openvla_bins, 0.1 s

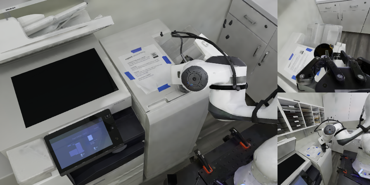R 239 -96 987, 27 -18 94, 74 66 -8, 40. Camera 955, 0 -58 -82

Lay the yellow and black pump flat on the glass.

131 126 136 126 127 128 113
